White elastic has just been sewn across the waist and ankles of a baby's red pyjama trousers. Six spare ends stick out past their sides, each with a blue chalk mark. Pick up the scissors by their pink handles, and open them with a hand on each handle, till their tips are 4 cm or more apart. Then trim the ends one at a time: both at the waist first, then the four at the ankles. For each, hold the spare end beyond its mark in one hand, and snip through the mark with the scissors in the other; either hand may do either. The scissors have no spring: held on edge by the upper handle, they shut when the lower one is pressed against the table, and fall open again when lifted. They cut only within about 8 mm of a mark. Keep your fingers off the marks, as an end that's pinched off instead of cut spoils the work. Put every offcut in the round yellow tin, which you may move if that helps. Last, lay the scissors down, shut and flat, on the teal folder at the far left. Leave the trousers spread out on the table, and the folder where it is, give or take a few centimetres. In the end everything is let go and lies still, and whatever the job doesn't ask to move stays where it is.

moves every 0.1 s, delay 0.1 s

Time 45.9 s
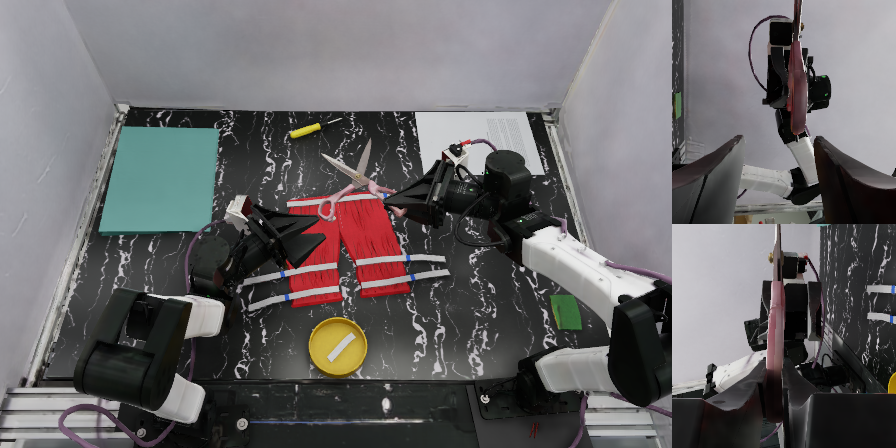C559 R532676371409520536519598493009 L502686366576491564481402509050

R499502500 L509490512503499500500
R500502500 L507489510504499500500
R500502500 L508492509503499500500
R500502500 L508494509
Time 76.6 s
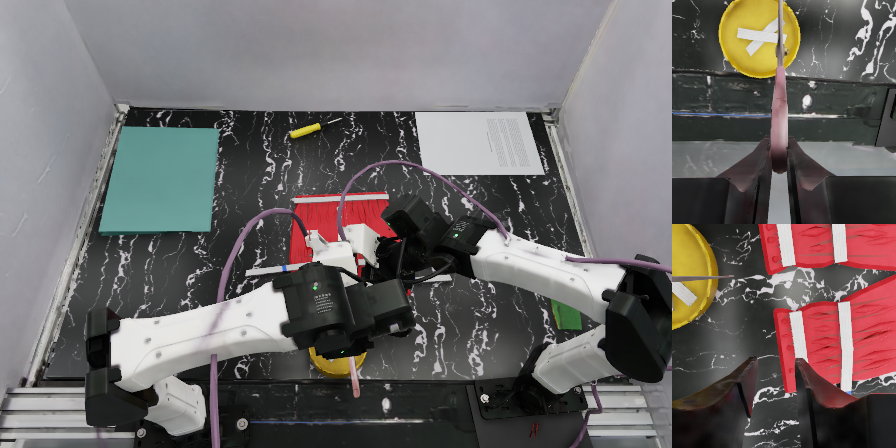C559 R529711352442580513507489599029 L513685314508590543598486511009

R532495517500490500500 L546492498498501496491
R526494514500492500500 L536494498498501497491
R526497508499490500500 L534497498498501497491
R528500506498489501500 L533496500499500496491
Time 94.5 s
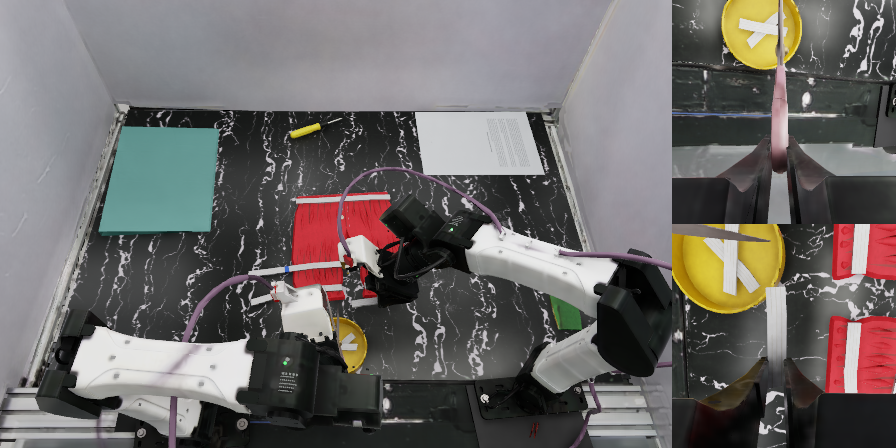C559 R528713341442580488493510599012 L506688302515579559596473511009

R470492490505503505490 L475486505500496489491
R473498490504504504490 L477486506500497488491
R474504488503504503490 L479489506501498489491
R472509482502503502490 L476494506501499490491
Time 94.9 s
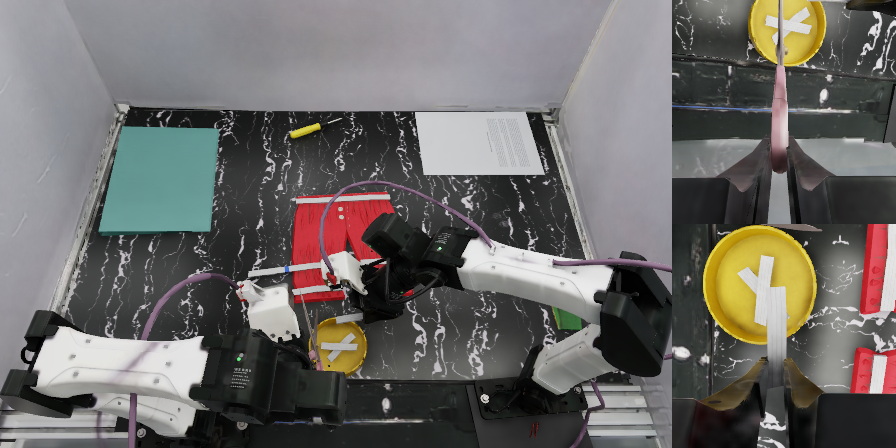C559 R521712332441579486491510599012 L496688302517581556595471513009

R475519476501501501490 L474496507501501490491
R480527478501502500490 L473499508502502492491
R486528486501504500490 L479499508503502493491
R489531497502505501490 L479505511504501498491
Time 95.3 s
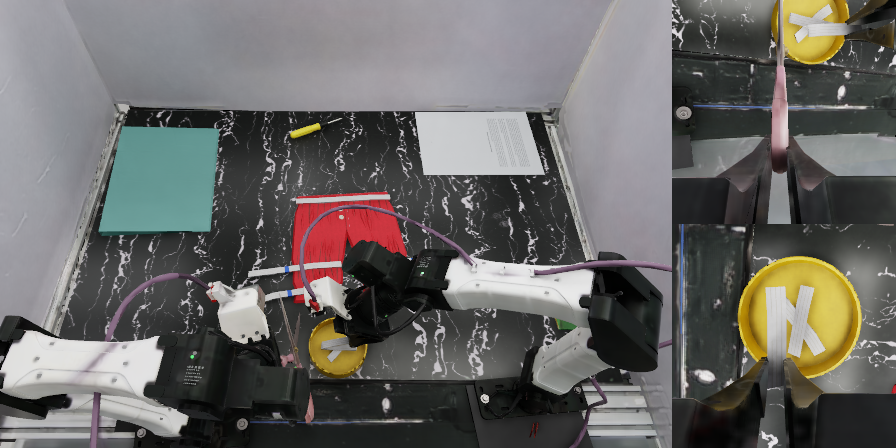C559 R515717322443580481486513598012 L486691301521582553594468512009

R490532506504506502490 L479512514506500501491
R491526511505505503490 L484511514506499501491
R491522511505505504490 L490501512506500496491
R490516512505504505490 L498492512506499491491
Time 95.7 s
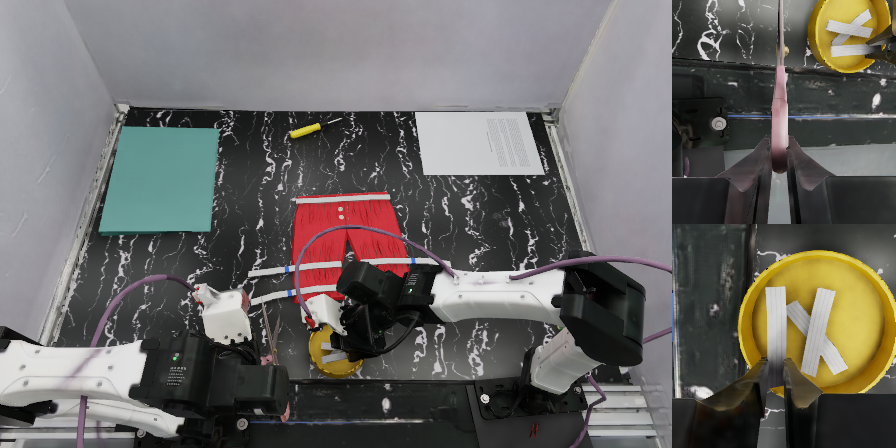C559 R515726319445581480488516598012 L478697303515583554596475511009

R491510511505504505490 L501489511506499489491
R492506511505504504490 L503488511506499489491
R494503509505504503514 L507487510506499490491
R495502509505504503514 L509487509506498491491
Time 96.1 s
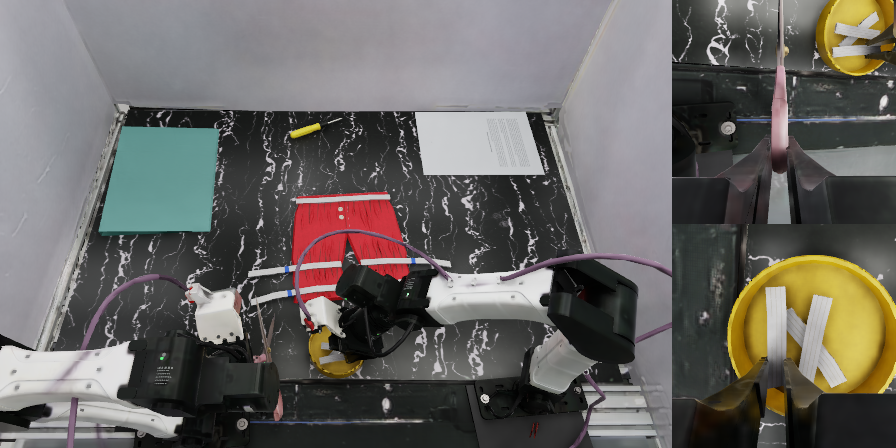C559 R514729320443580481488515598012 L475698304517583554596474509009

R496503509505504502513 L511486508505498491491
R496503509505503502500 L513484506504498491491
R497489508504503502500 L522474504503497488491
R497474505503502502500 L531463501502497484491
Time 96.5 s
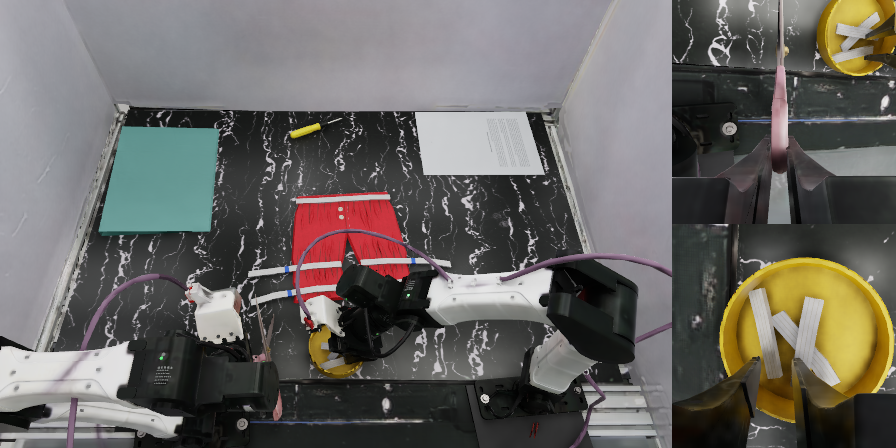C559 R514729321442580484490512599025 L476698304516583554596475509009

R499461511502502503500 L540456499501495482491
R500449518502502505500 L545456498500493482491
R499452519503502506500 L537465500500492484491
R506458525503502505500 L538469501501492487491
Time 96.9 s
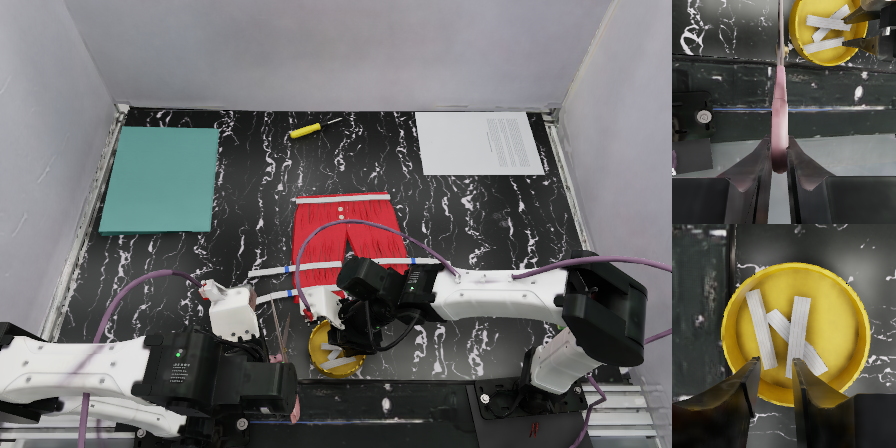C559 R513722324440579487493510599025 L484692302518583552595472511009

R513465526503501503500 L540470502502493488491
R513471524502500502500 L539469503503494488491
R515470528503500504505 L541471505504495490491
R517471530504499504505 L542472507505496491491
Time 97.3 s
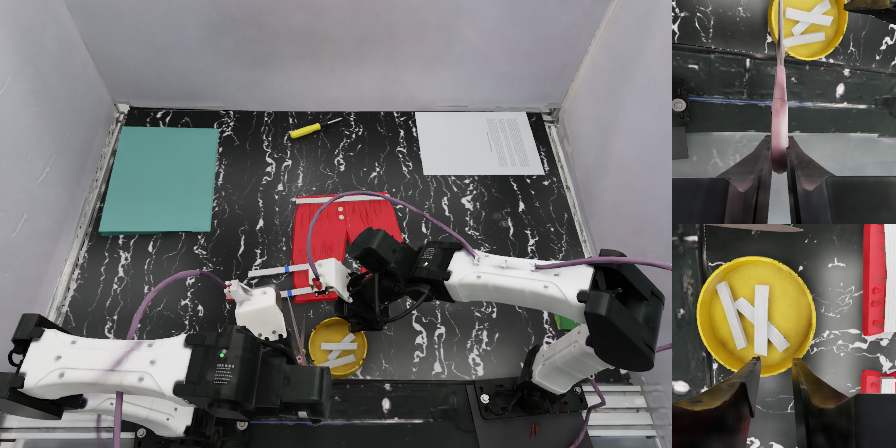C559 R516715333438579493499508600026 L493689301514584552596475515009

R517474527504499504500 L540471507505497490491
R520477529504499504500 L543470510505498491491
R522481529504498503500 L545472513505500492491
R522484526503498503500 L543473514505501492491
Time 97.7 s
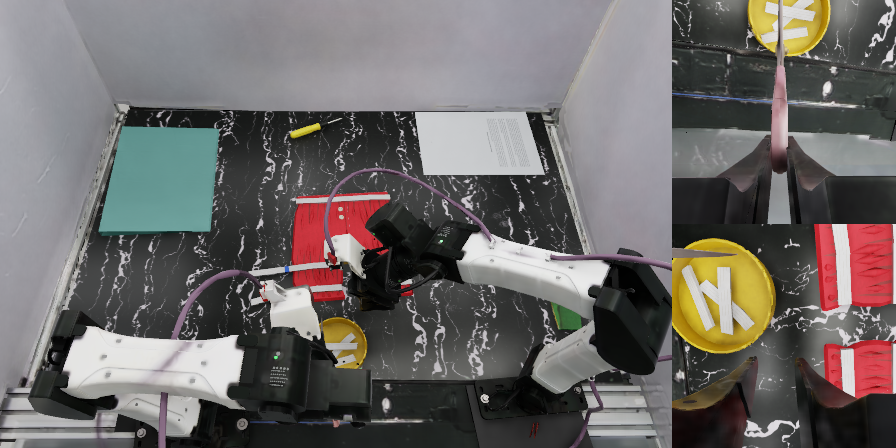C559 R522712343438578497503506600029 L503688300510585552597480515009

R525487527504498503500 L543477518505502492491
R526489525504497503500 L544478519504503492491
R525491523503497503500 L543477519504503492491
R529494522503497502500 L547480522504503491491
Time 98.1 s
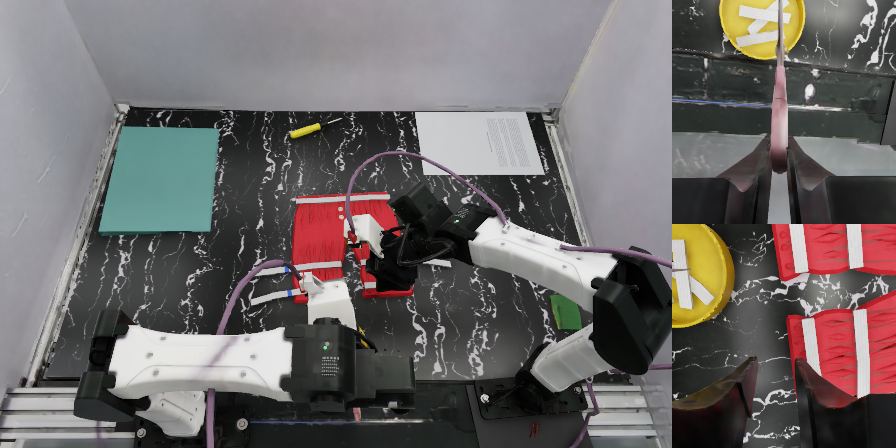C559 R530712353438578501507504600029 L513688303507585552598484513009

R531498520502496502500 L547483524504503491491
R529500516501496502500 L544483525504503491491
R532504514501496502505 L545485528504503490491
R533508511500496502505 L546487530503503489491
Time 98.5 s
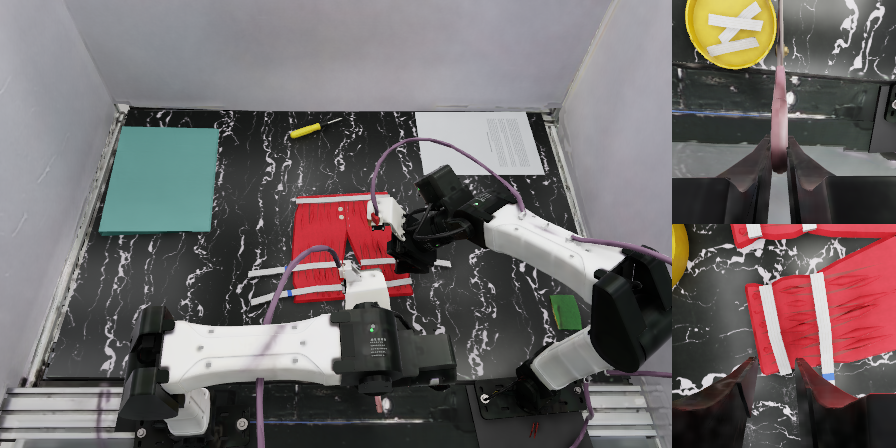C559 R540712362437578506511501599030 L524690308505586550599488511009

R531510508499496501500 L544487530504502488491
R532511507498497502500 L545489533504501487491
R531512506498497502500 L545490534505502486491
R530513504497497503500 L543489534505501486491
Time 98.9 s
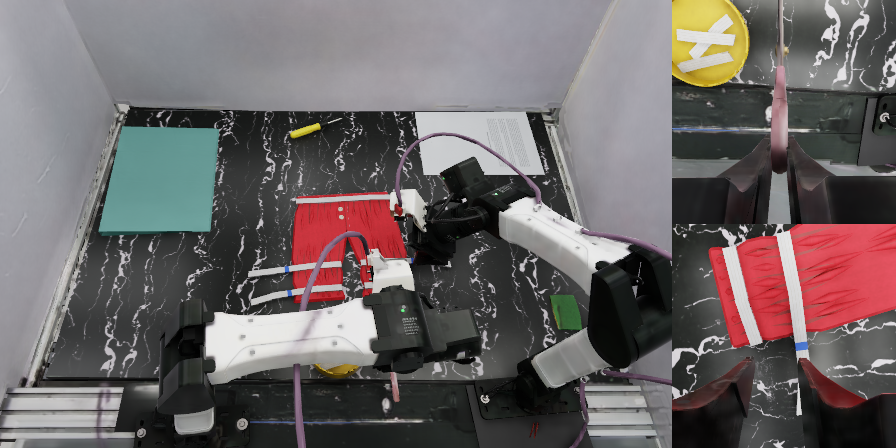C559 R550714368437577509513499599034 L533696314504588547599490509009

R531513503498498503500 L543491538506501485491
R529511502499498504500 L542490538507500484491
R526509501499498504500 L539489536507500484491
R518512499499497504500 L535487533508499484491
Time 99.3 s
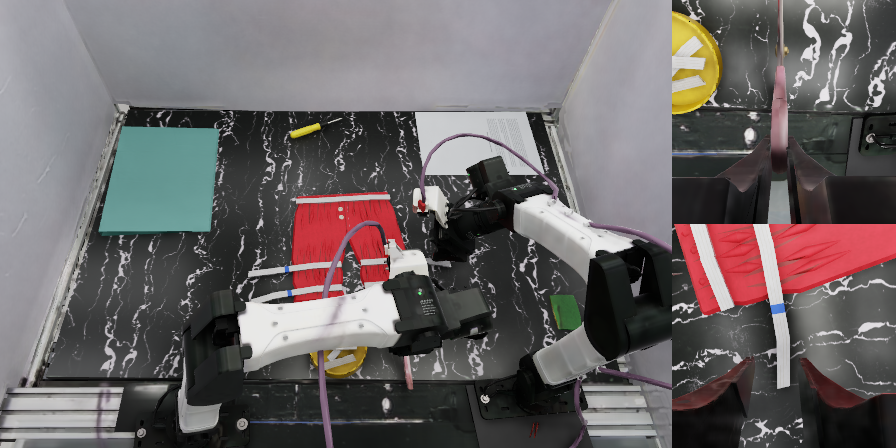C559 R561718372437577512517499599034 L540703322506589546599489509009

R509514496499496504500 L531486530508499485491
R504516493498496504500 L527485527508499486491
R501513495499496504500 L524486525508499488491
R501509499500497504500 L521487523507498489491
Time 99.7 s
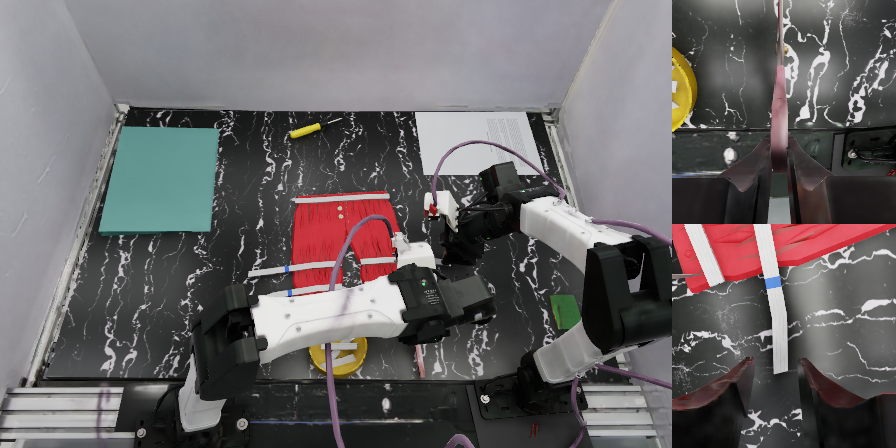C559 R566723372437577511517500598034 L545705327511588547598484508009

R499505500501497504500 L518486520507498490491
R499505499500497504500 L515487518506498491491
R498506497500497504500 L512486517506498491491
R498507496499497504500 L511488517506498491491
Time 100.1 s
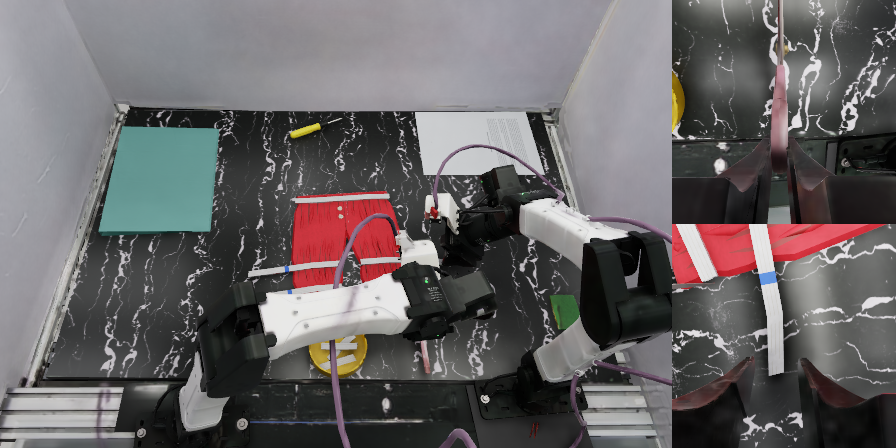C559 R566725373436576512517499599034 L547707329512587547598482508009

R498508496499497504500 L510490517506498491491
R497504497499498504500 L509489515506498492491
R497502497500498504500 L507486513505498493491
R497500497500498504500 L506484511505498494491
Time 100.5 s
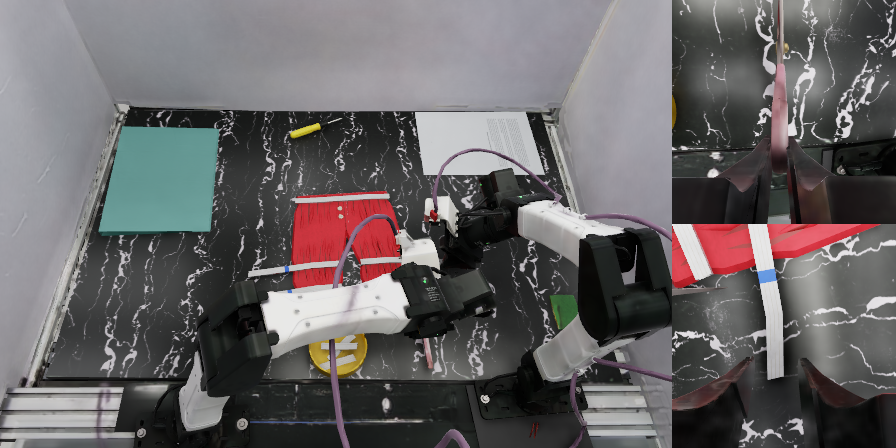C559 R566728373436576511517499599034 L548709331514586549598480508009

R497499496499498504500 L506484511504498494491
R497498496499498504500 L506484511504498494491
R497498496499498504500 L506484511504498494491
R498498496499498503500 L506484510504498494491
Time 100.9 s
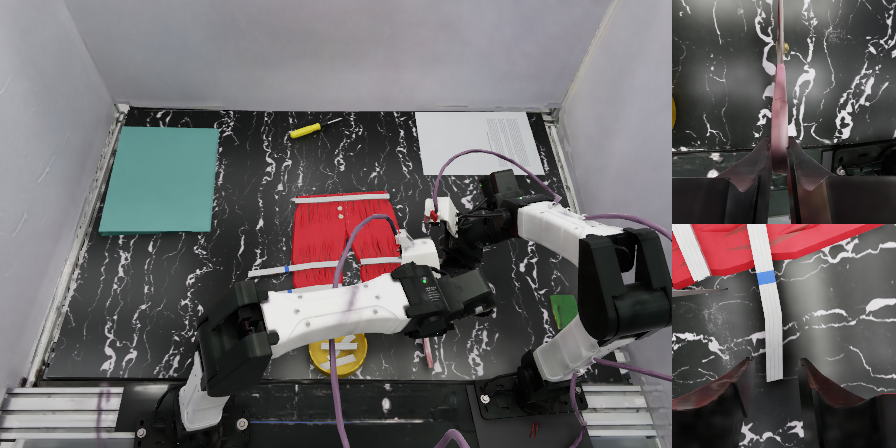C559 R566728373435575512516499599034 L548709331514586549598480508009

R499499496 L507484508504499494491
R500500496 L507485506504499494491
R500500496 L507485505504500495491
R501501497 L505486504504500495491
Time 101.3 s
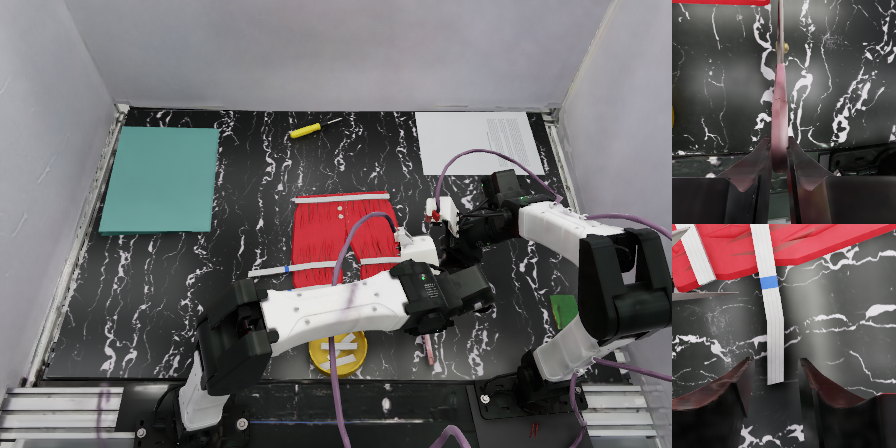C559 R565727373433573511515499599034 L549709332515586549597479509009

R501501497 L503487503503500496491
L502488503503499497491
L501492502
L500498501
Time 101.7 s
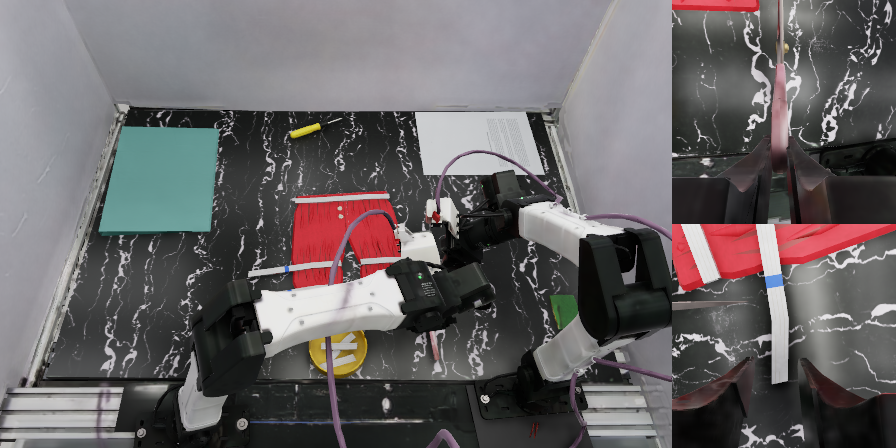C559 R565727372433574510515500599034 L550705333518584551596475508009

hold
L500502499
L500502499
L500502499
L500502499
L500502498
L500502499
L500502499
hold
L500502499
L499502499
L499502499
L500502499
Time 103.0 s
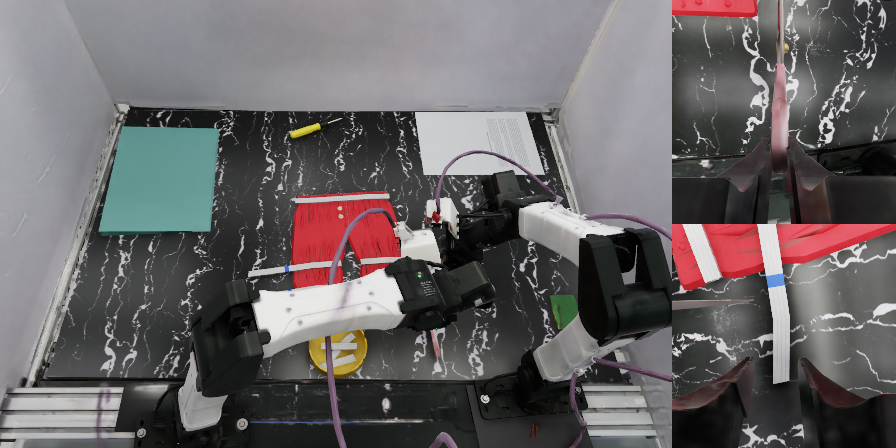C559 R565728372433574510515500599034 L550705334518583552596474508009

L500502499
L500502500
L500502500
R500504502 L500502500499500500491
R501508502500501499500 L500502499498501500491
R501513503500502499500 L500502499497501500491
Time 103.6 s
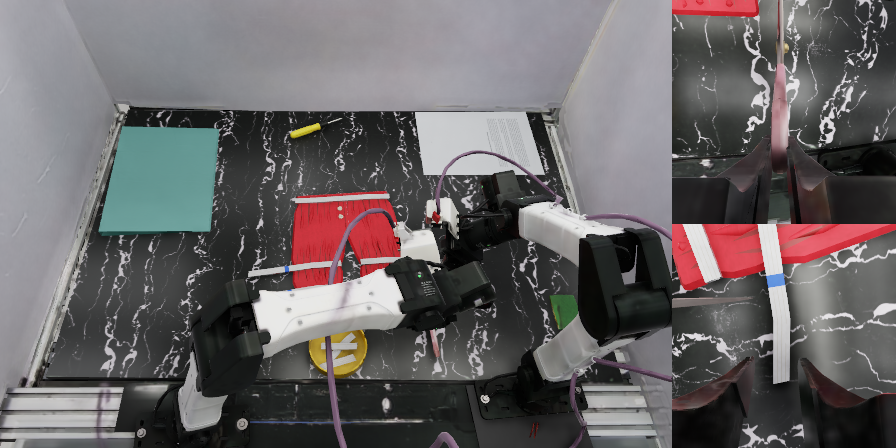C559 R565728372433574510515501599034 L550705334517583552596475508009

R501516504 L500502498496501500491
R501516505500502499495 L499502498495501500491
R502514505500502499495 L499501499494501500491
R502512505501502499492 L499502500495501500491
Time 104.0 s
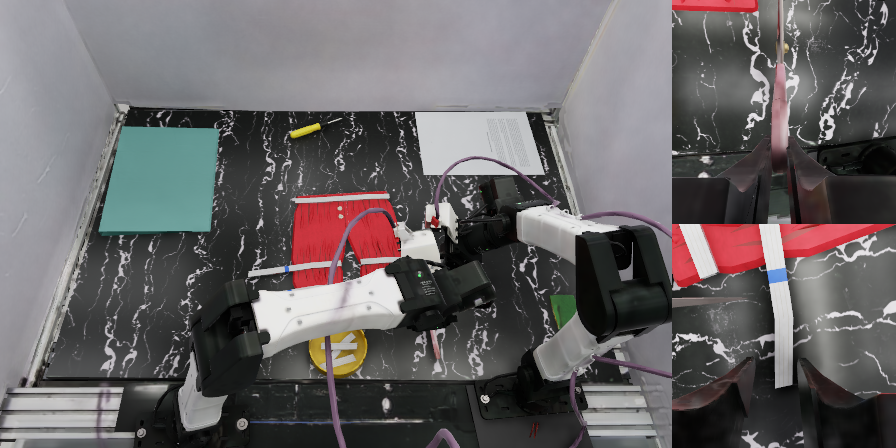C559 R566731371433574510515501599031 L550704333518584551596474508009

R502511505 L499503500495501501491
R502511504500502499494 L499503500497501501491
R502511504 L499503499497501501491
R502510504 L499503500
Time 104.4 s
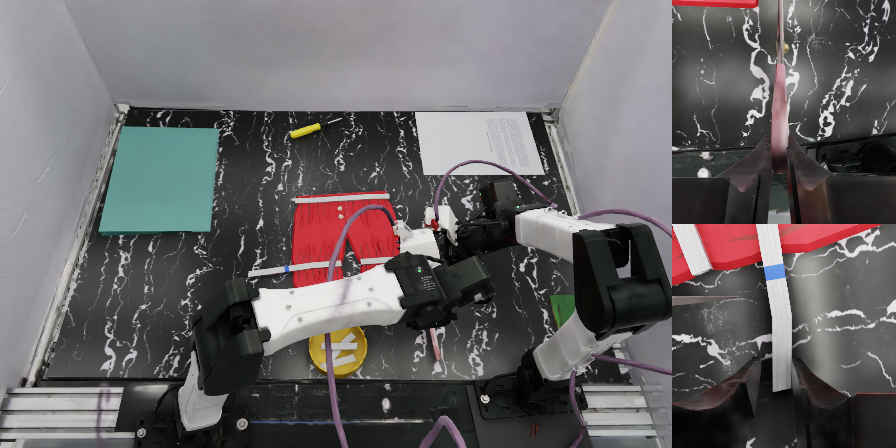C559 R566733372434574511516500599023 L550705333518586548596475509009

R502511503 L499502500
R502511503499501499478
R502511503499501499478
R502511500498501499487
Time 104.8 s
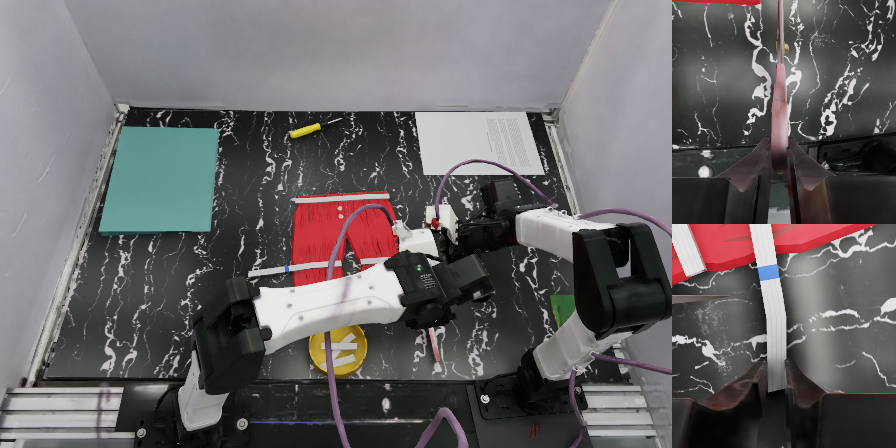C559 R566733372433573512516499599013 L549705333518587547596475510009

R502511500498501499490
R502511500499501499490
R502511500499501499490
R501503499
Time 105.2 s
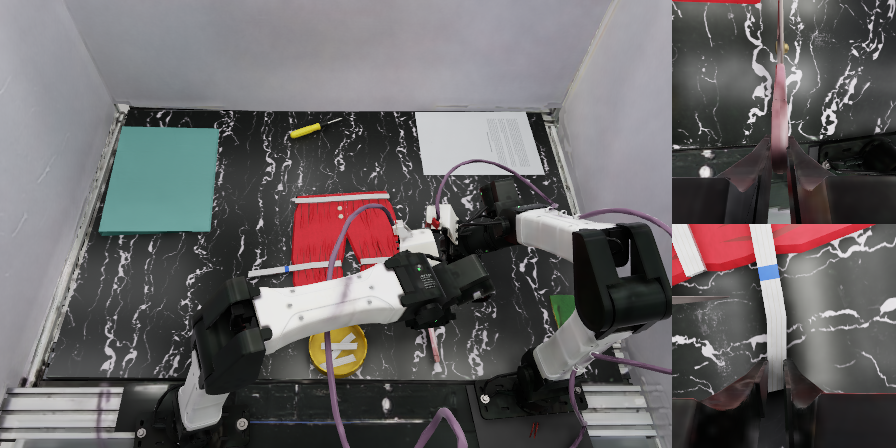C559 R566733372433573512516499599012 L549705333518587546596475509009

R501496499
R501495499
R500490498
R499485498
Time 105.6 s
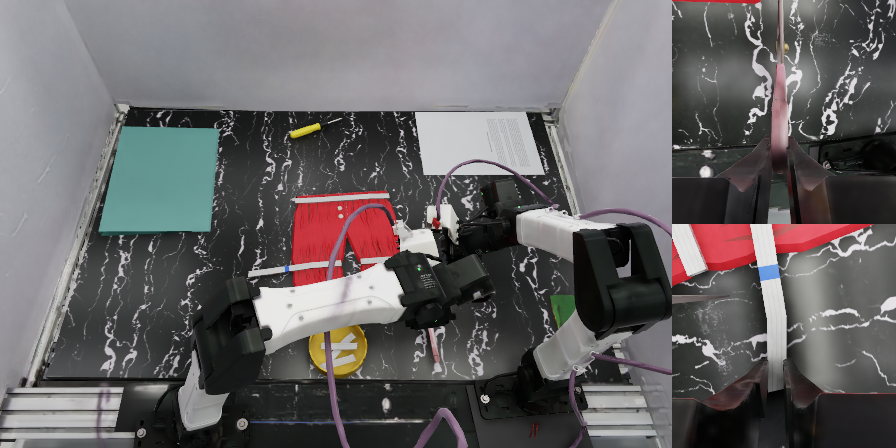C559 R566733372433573512517499599012 L549705333518587546596475509009

R498482499
R497480502
R496479505
R495482506
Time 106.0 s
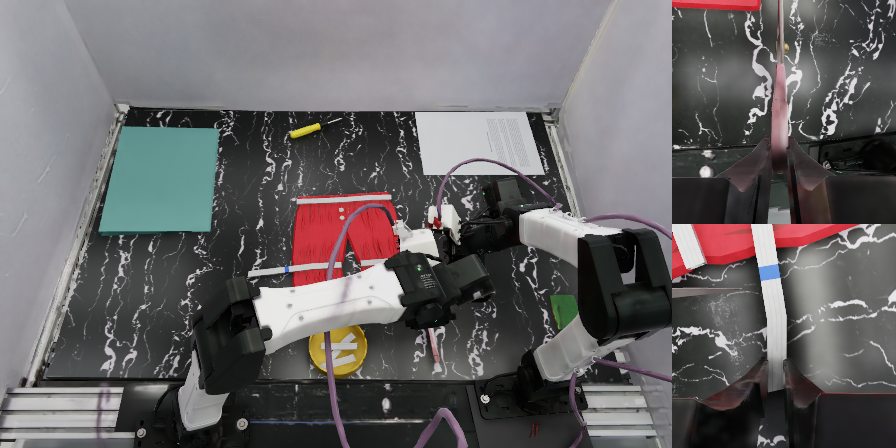C559 R567731370435575511517501598012 L549705333518587546596475509009

R495482506
R494481506
R494481506
R494482506
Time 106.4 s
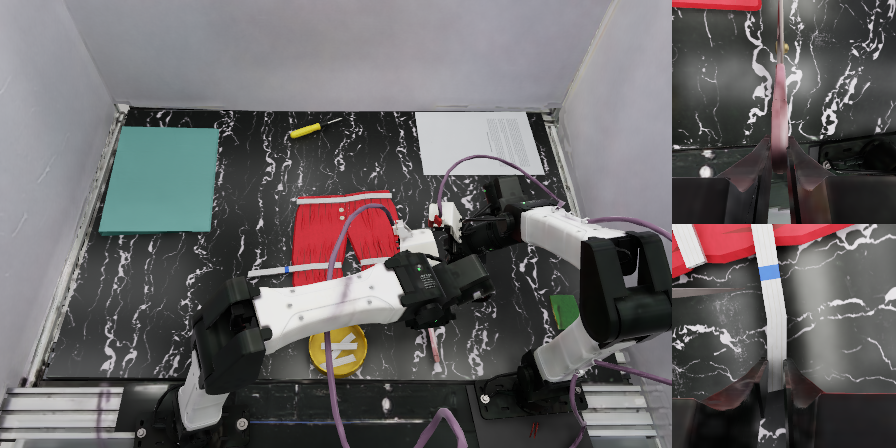C559 R567729370435575510518502598012 L549705333518587546596475509009

R494485506
R494487507
R494488507
R494488507
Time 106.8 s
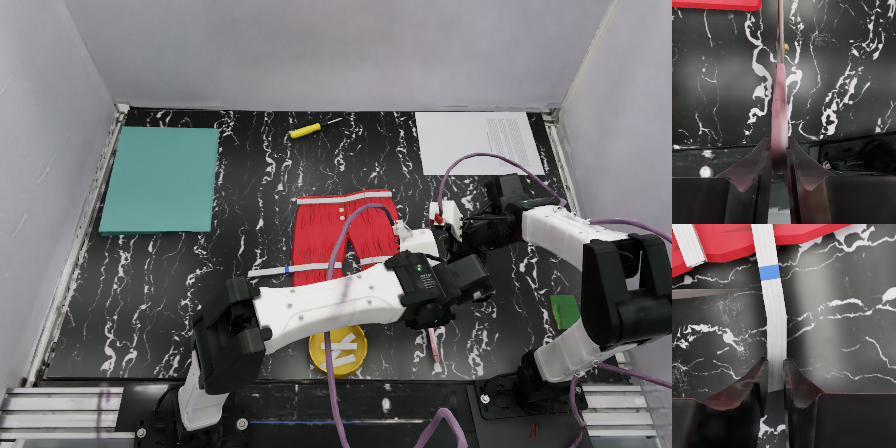C559 R567728370435575510518502598012 L549705333518587546596475509009

R494488507
R495489507
R497492506
R499496503
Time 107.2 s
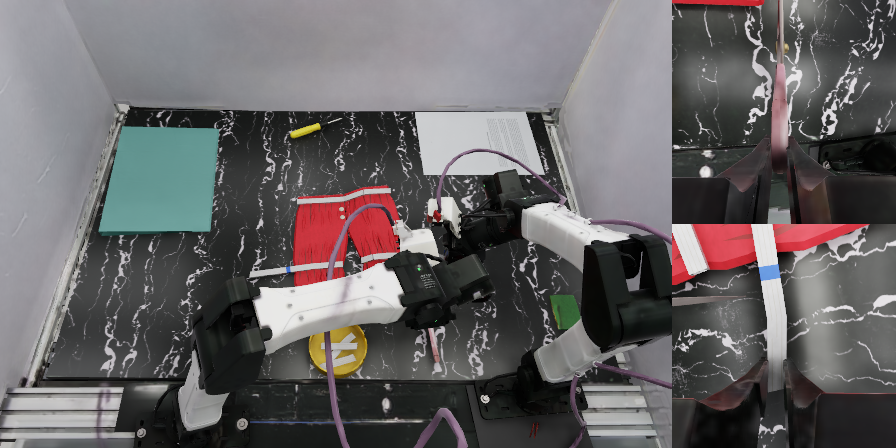C559 R566725372434575512518500598012 L549705333518587546596475509009

hold
hold
hold
L503502510505498499491
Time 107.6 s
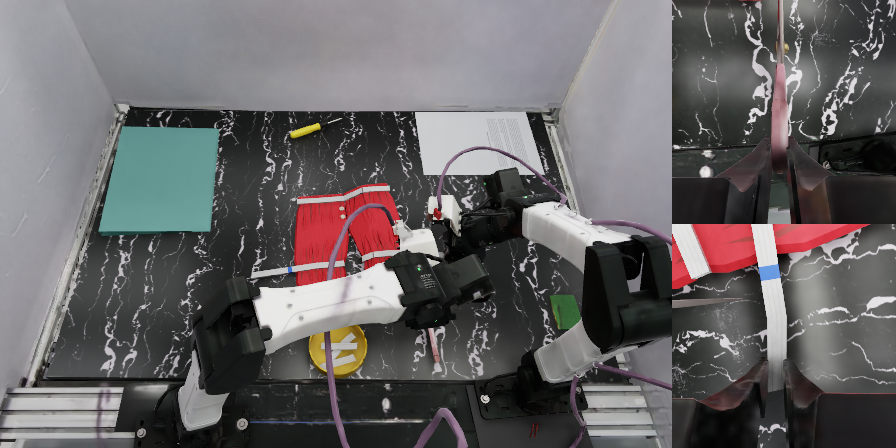C559 R566725372434574512518500598012 L549705333518587547596475509009

L505504519511497498491
L505510525515495499491
L502516526517494500491
L499518520513495502491
L498519514514495503491
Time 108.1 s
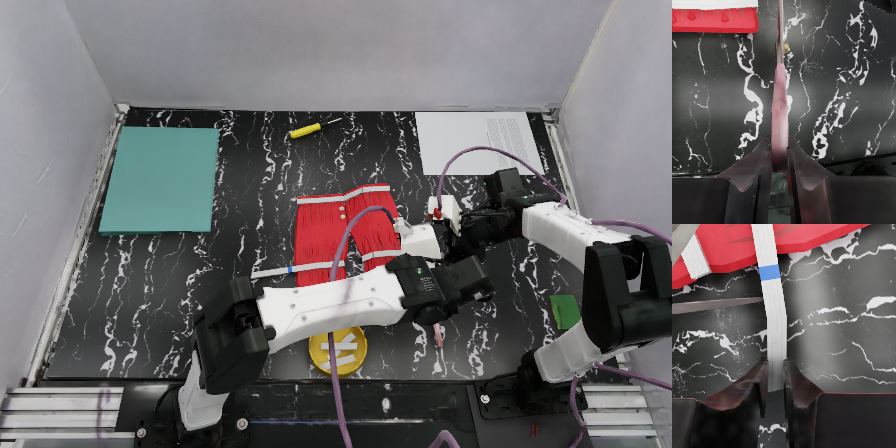C559 R566725372434574512518500598012 L551706339517580557596472510009

L499518509514495503491
L498517506512496503491
L498515503512496502491
L498513502510496502491
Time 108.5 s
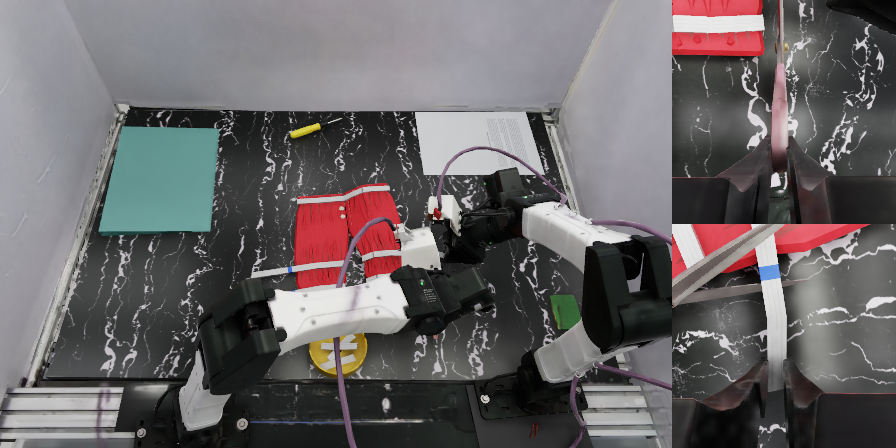C559 R566725372434574512518500598012 L551710341514575565596474510009

L497513500510496502491
L497513500509496502491
L497513499509496502491
L496513499508497502491
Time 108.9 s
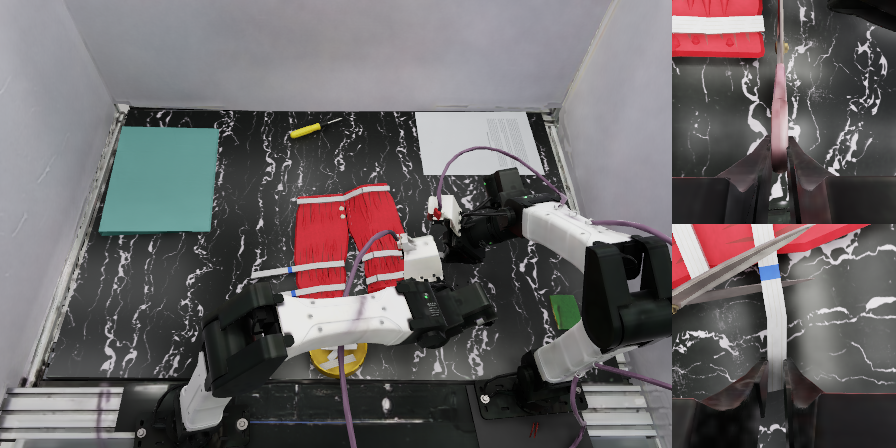C559 R566725372434574512518500598012 L551712340512570570596475509009

L496512500506497502491
L495510501505497501491
L495508501504497501491
L495507501503498501491
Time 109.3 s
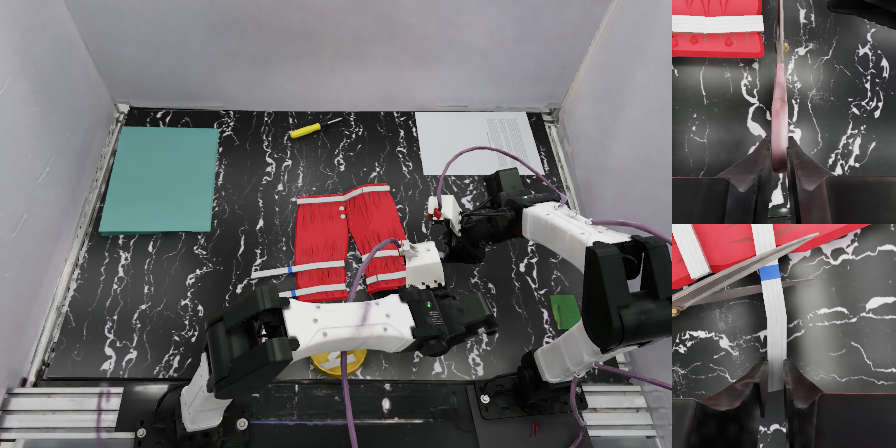C559 R566725372434574512518500598012 L551713340511568573596475508009

L494507500503498501491
L494507500503498501491
L495506500502498501491
L497503500
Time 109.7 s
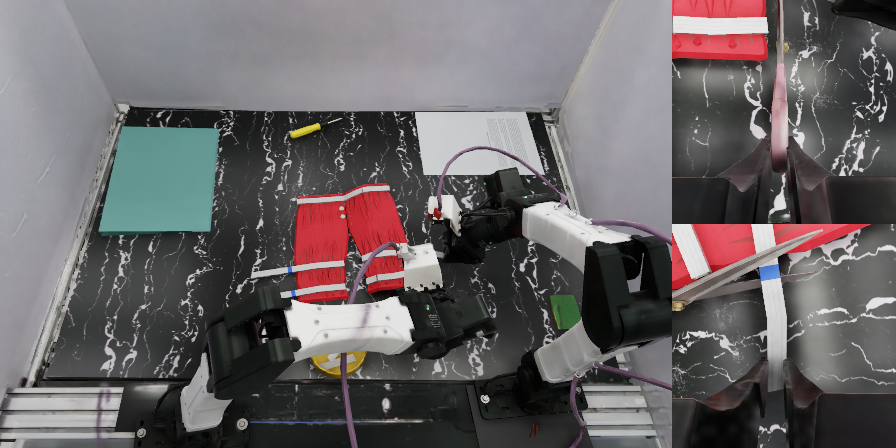C559 R566725372434574512518500598012 L551715340510566574597475509009

hold
hold
hold
hold
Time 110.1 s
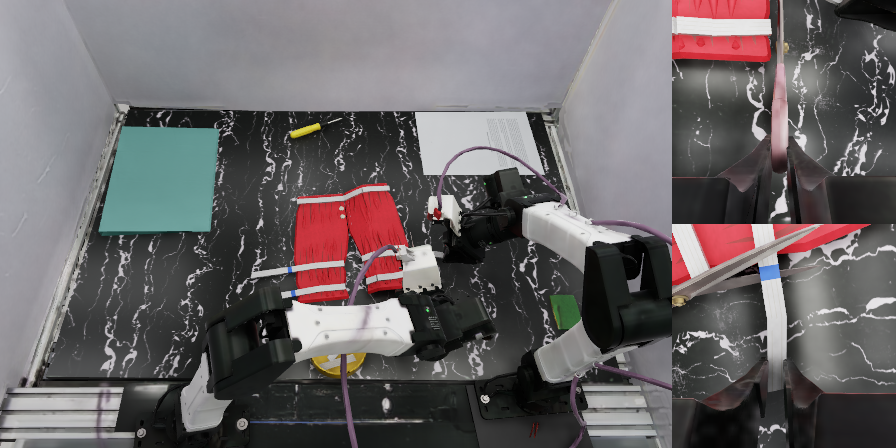C559 R566725372434574512518500598012 L550715340509565575596475510009

L501502501504498500491
L503503502509497499491
L504509500513496499491
L504513498516495499491
L503515497515495500491
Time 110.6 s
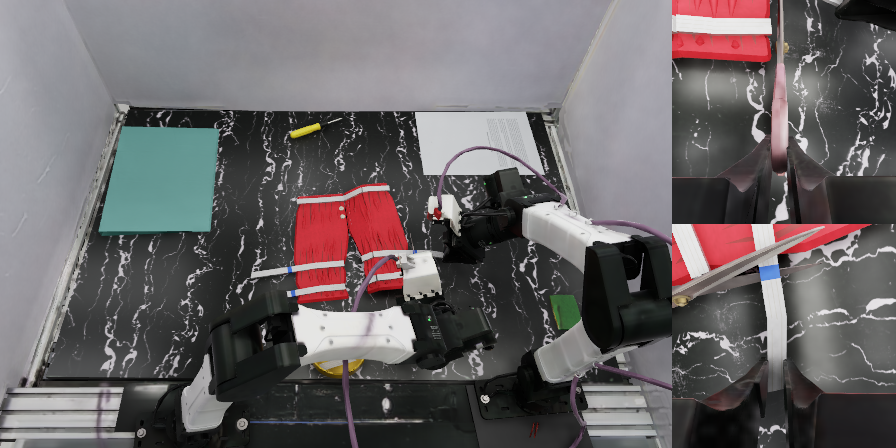C559 R566725372434574512518500598012 L551717339508558581596475509009

L501515497514495500491
L500510499511496500491
L498510499508497500491
L497511499505498501491
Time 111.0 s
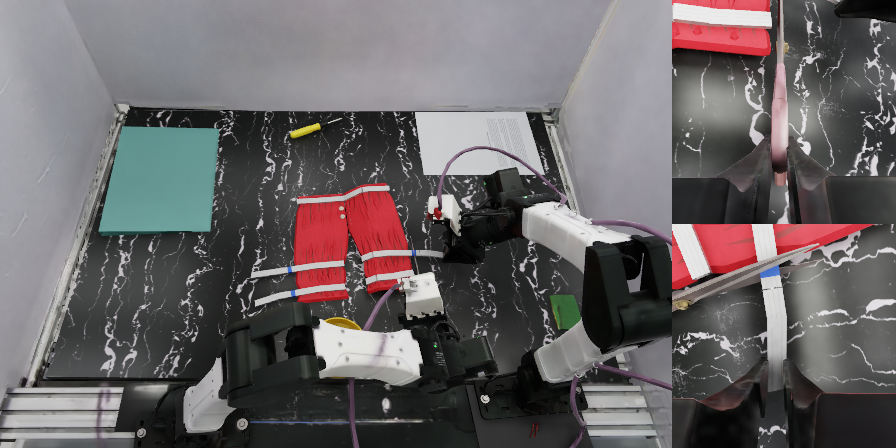C559 R566724372434574512517500598012 L551721338505549587596474509009

L497511498504499502491
L497509498504499502491
L497508498503499502491
L497508498503499502491
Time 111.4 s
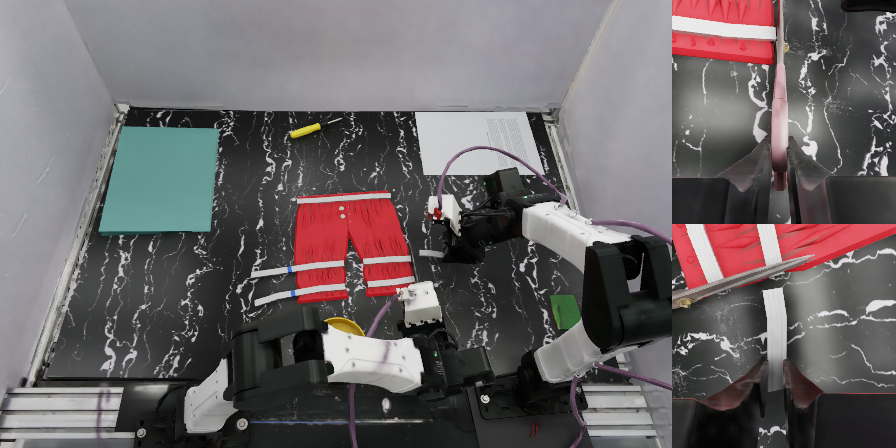C559 R566724372433574512517500598012 L551723337505546589596474509009

L496509498502499502491
L496508499502499502491
L496506500
L497506500500500503491
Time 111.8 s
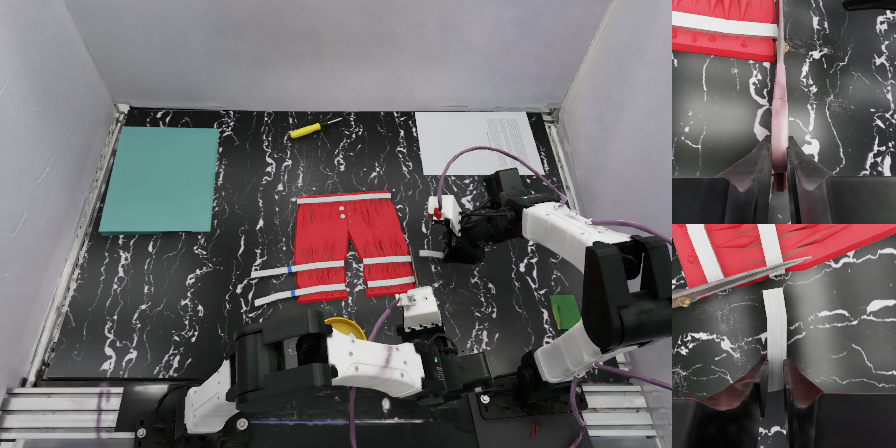C559 R566725372433574512517500598012 L551724336504544590596473509009

L496506500500500504491
L496507500500500504491
L496506500500500504491
L497506499499501503491
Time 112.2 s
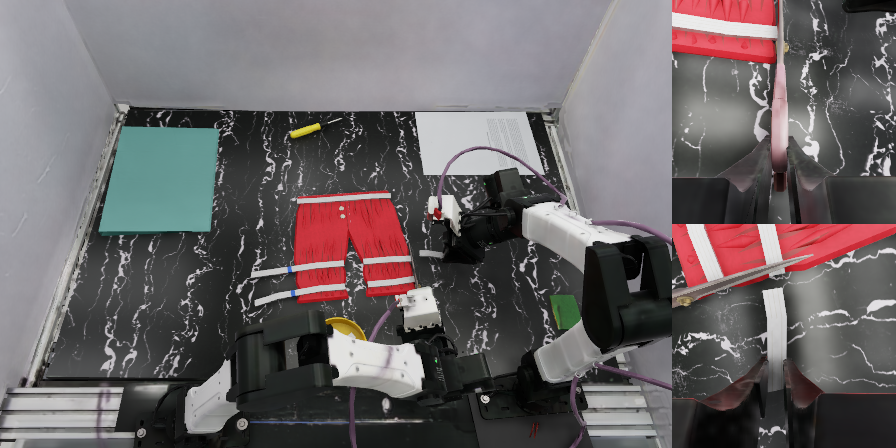C559 R566725372433574512517500598012 L551724337504543590596473509009

L497506498499501503491
L497506498498501503491
L497506498498501503491
L498506498498501503491
L498506498498501503491
L498506498498501503491
L498506498498501502491
